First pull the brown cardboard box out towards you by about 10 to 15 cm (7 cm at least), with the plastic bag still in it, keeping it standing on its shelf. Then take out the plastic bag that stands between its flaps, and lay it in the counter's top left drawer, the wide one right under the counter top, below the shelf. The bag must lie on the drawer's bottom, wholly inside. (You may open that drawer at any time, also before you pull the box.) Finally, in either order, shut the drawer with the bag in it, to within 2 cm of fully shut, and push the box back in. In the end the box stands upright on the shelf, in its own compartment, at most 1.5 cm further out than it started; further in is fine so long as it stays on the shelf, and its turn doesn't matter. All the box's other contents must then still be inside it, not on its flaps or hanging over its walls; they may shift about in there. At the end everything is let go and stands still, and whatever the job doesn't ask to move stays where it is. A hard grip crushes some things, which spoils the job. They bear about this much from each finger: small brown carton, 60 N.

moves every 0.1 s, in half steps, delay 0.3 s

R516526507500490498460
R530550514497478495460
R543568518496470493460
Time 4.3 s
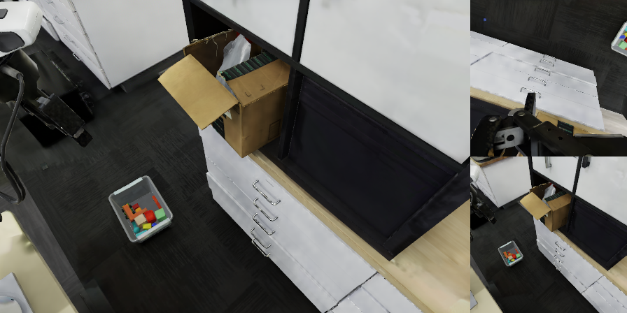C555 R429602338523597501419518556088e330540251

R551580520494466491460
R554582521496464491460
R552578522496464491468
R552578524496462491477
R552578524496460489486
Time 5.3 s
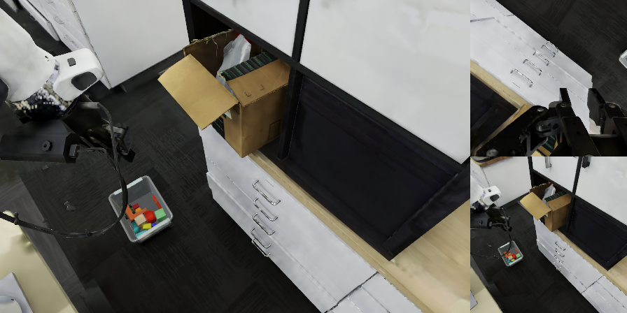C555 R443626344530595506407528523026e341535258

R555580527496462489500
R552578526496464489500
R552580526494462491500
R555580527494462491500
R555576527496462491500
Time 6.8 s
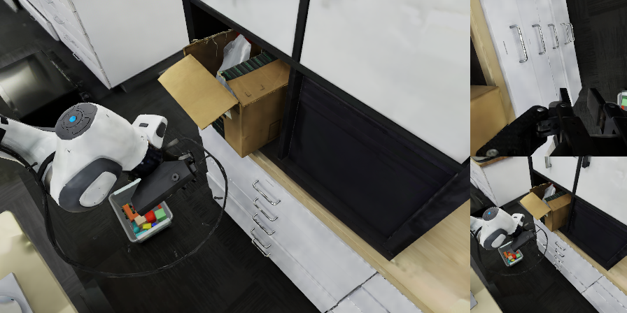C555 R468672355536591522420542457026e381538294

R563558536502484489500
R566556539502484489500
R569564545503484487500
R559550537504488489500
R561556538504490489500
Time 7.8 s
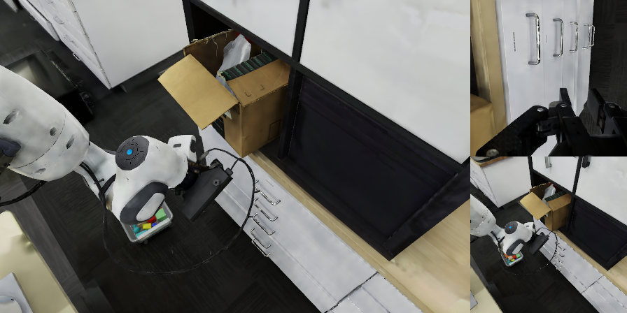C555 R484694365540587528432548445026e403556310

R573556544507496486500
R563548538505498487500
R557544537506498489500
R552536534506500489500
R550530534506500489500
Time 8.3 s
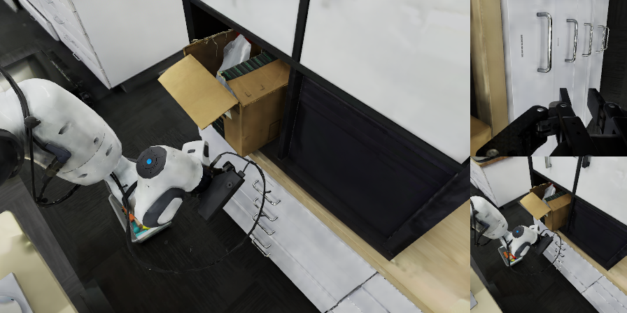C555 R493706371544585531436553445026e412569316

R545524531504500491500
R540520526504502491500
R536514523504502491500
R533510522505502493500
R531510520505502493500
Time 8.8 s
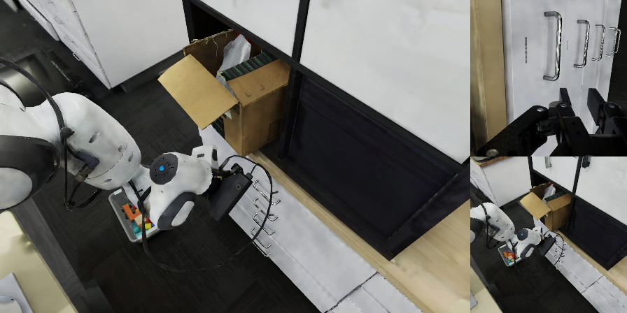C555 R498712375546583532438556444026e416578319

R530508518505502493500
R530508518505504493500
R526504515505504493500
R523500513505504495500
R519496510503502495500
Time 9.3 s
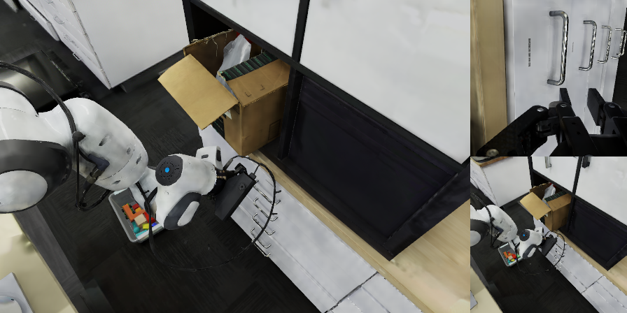C555 R501715376547582533439557445026e417582321

R516494509503502495500
R516494509503502495500
R516494507
R513496505
R507498505
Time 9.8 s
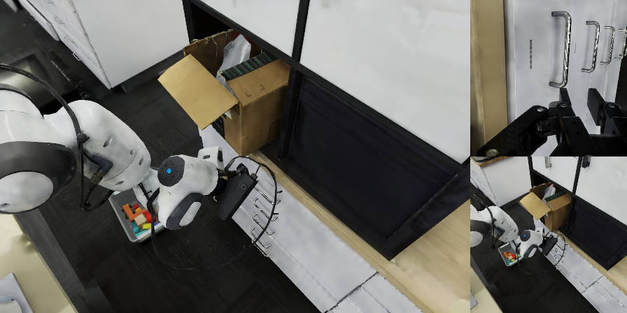C555 R502716377548581534440558445026e417584322

R503500503
hold
hold
hold
hold
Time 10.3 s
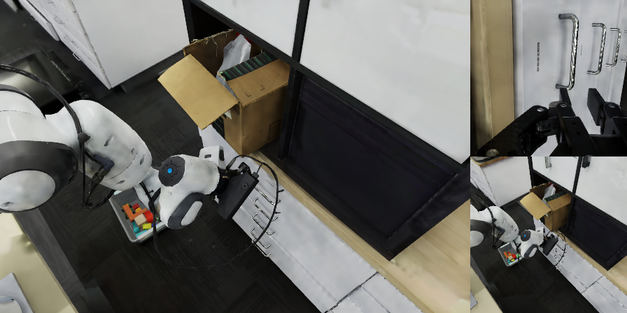C555 R504715378550580534441560446026e417585322

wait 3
R514522499
R530544498500502498500
R543560499
R547568500
R546564506502502498500
R543554509
R538546514
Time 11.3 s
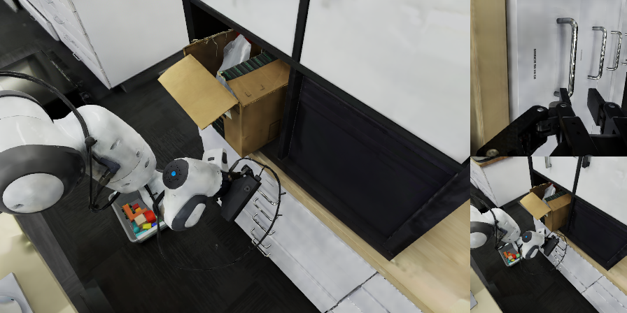C555 R507720378550580533441560446026e419590323

R536542517
R528530515
R520522508
R513512503498500502474
R508508500499500504474
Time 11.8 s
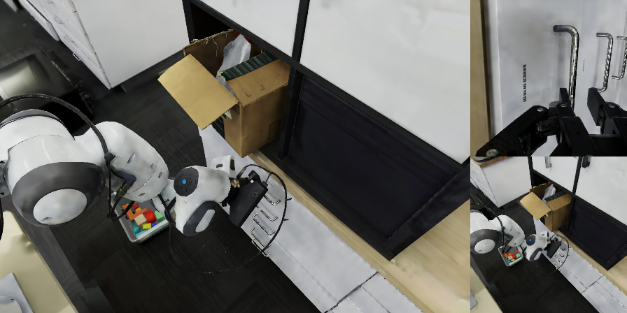C555 R512729379552578534442562447026e421600324

R508506498499502504476
R505506497499502504485
R503508493499500504492
R501508494499500504492
R501508494497500503492
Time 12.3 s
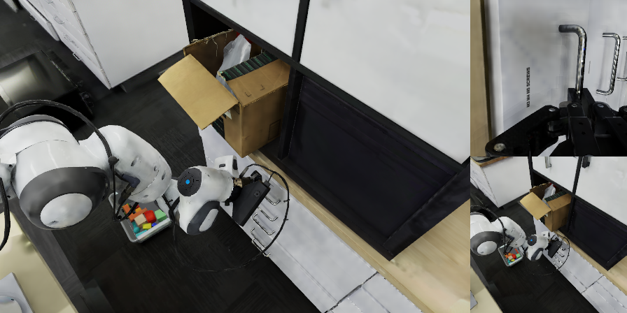C555 R514730381553578535442563448008e422603324

R501508494
R501508494
R501508494
R501508494
R480508474495500505492
R458508456491500508492
R435508434490500510492
R412510414486500513492
R407510409487500515492
R395510400483498516492
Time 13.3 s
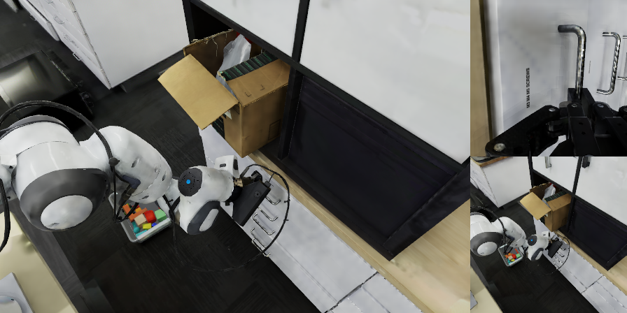C555 R514730381552578535441562448008e422603323

R389510393481498518492
R384510390481498518492
R382510386481498518492
R379508383481498518492
R379508385481498518492
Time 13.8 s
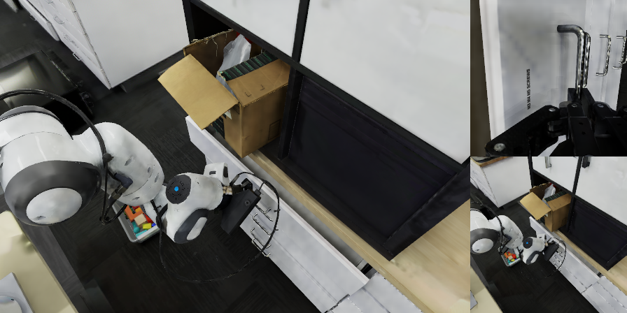C555 R505730372549581533439559447008e421596323

R379508383481498518492
R377508383481498518492
R379508385481498518492
R379508385481498518492
R379508385481498518492
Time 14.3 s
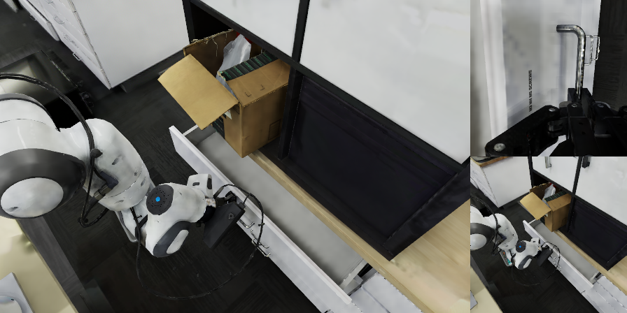C555 R491730360544585529436552444008e419588322

R382508386481498518492
R382508388481498518492
R384508388481498518492
R390508395481498518492e491458477
R397508399481498518492e493460475
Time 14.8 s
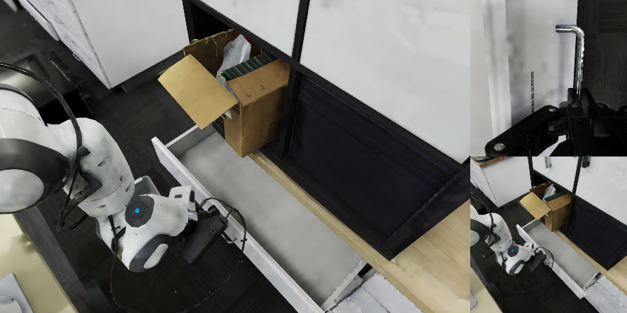C555 R477730348539589524433545442008e417582320

R417508417484498514517
R435506434488500511517
R452506449490500510516
R465502462493498508508
R474498473495498505500
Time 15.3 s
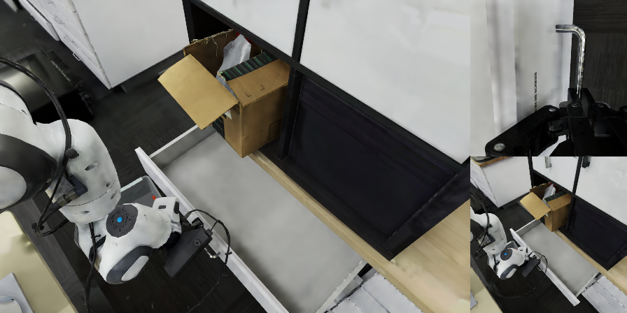C555 R466730338534592519431538439012e416577319

R476496474495498505500
R476496474495498505500
R476496474495498505500
R476496474495498505500
R476496474495498505500
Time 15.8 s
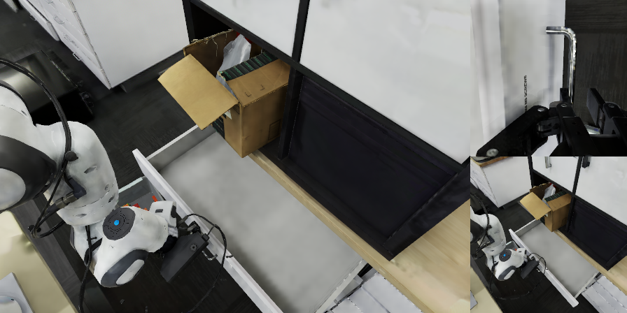C555 R464731335532593518430536439025e416577318

R476496474495498505500
R469450472495500505500
R460406468
R455366489502500502540
R452338514510502498540
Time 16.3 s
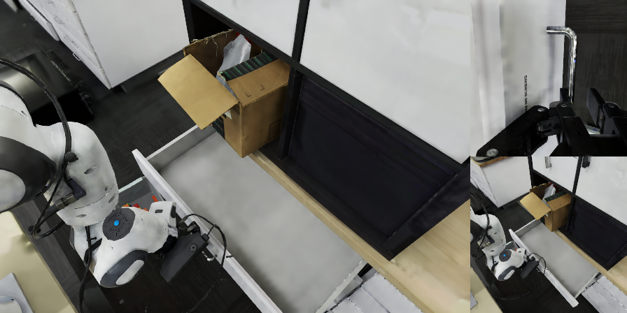C555 R463731335532593518430536438025e415575317

R452328545515502495540
R457370540511500496540
R456376552513502495540
R456378561517504494535
R456368573521506493527
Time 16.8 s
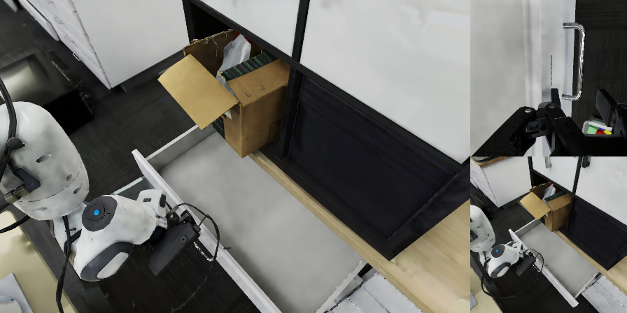C555 R461712337534592521430540441048e407560311

R457356579523504493518
R458348581525504491510
R457346579525502491500
R455348577524500489500
R455350577524498487500
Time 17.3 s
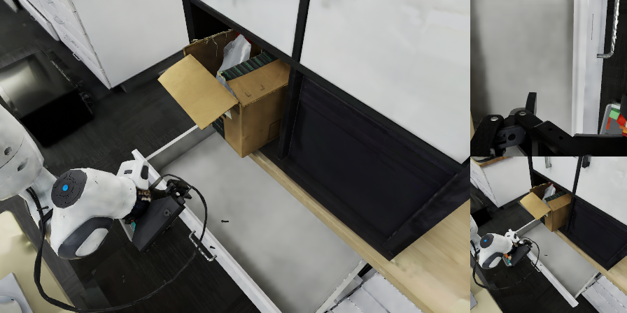C555 R457688352540586533432552447088e391546304

R455352575526496486500
R455354575525492484500
R458356572525490484500
R460356572525490482500
R462356573525492482500
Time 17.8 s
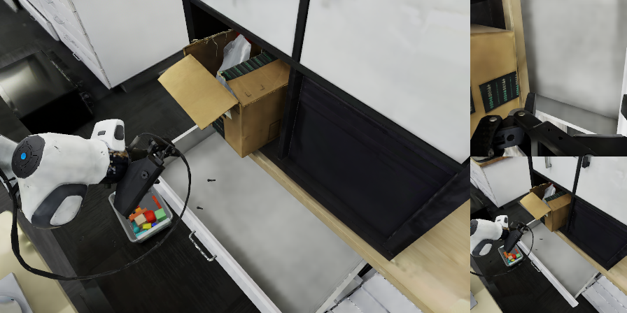C555 R453665367547576545438564455088e377537296

R468396550518494488500
R475434528510494492500
R485468507505496495500
R489486498
R489492498
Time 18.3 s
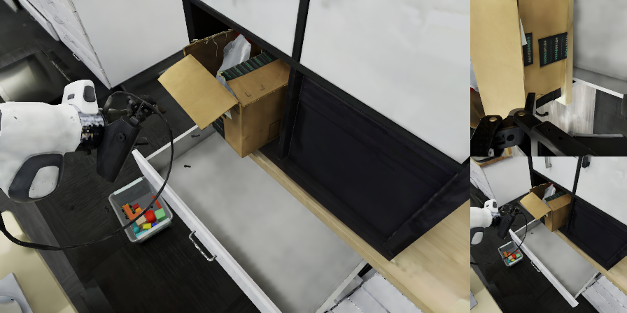C555 R449642380551565557446576462088e367533288

R489492498
R489492498
R491492498
R495492497
R500494498
hold
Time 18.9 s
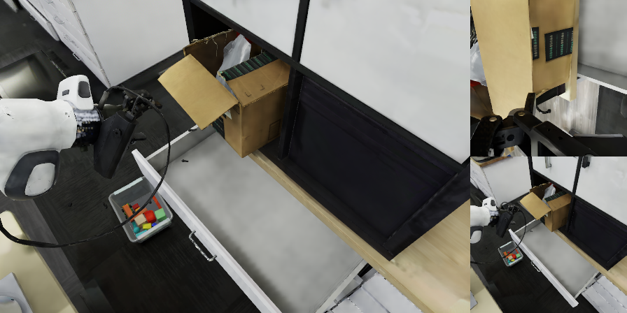C555 R448640381551563558447576463088e366533286

hold
hold
hold
hold
R528500515500502498500
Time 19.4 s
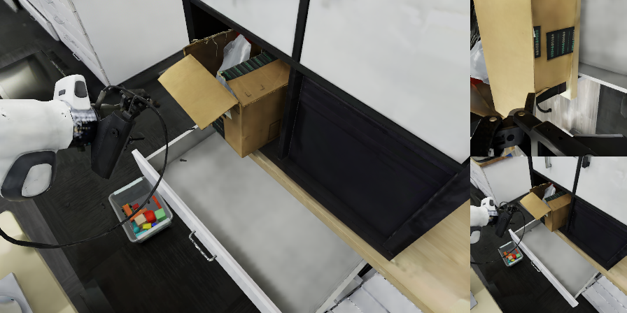C555 R447639380551563559448577463088e365533286

R555498529501502496500
R565498535
R583502546501504494500
R593506554501504494500
R587508551501502494500
R593508554501502494500
R598508555501502494500
R588506549501502494500
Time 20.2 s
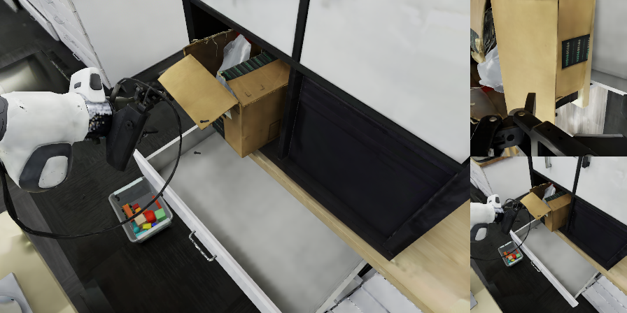C555 R457637384554561558450579465088e369534290

R585494545501502494460
R580480540501502494460
R561458526503502493460
R542444514501500494468
R528434504501500496476
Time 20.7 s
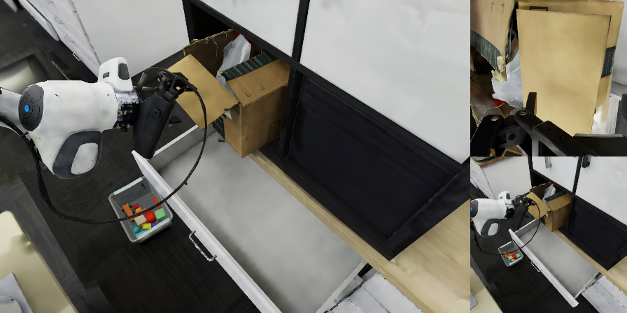C555 R470636391558558558452581467081e376537297

R518424496500500498485
R513442493498500500460
R509462494498500500460
R507482496496500501460
R507498496497500503468
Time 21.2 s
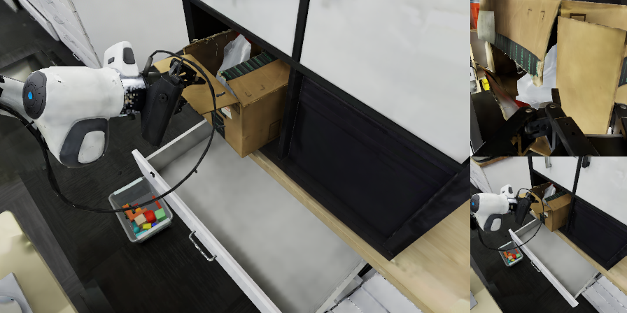C555 R475625393561553559456584469041e375537296

R507504496497500503477
R507504496497502503486
R506500499497500503495
R506500499
R506500499
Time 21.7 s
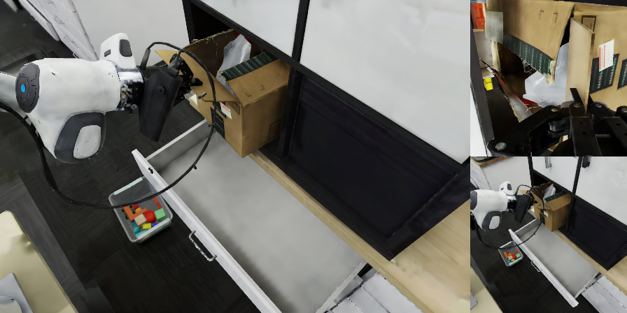C555 R475622392561553559456584469004e374536294

R506500499
R506502499
R506502499
R506502499
R506502499
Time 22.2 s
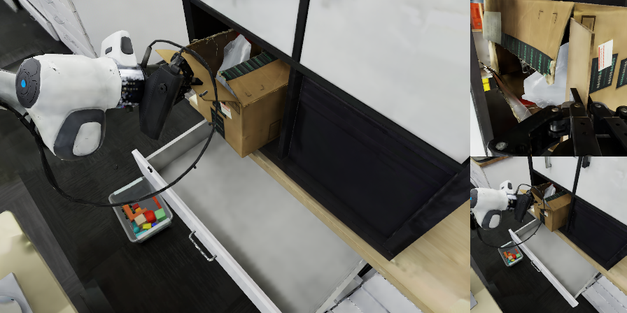C555 R476622393560555558455583468004e373535293

R493496487
R480492476
R465490458
R449490441
R430488423502502500496
R415486410
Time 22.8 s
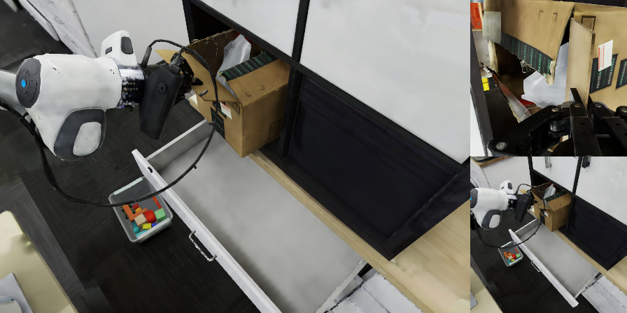C555 R476622392560555558455583467004e373535292

R404486404
R397486401504504499496
R397486399
R397486401
R418488421
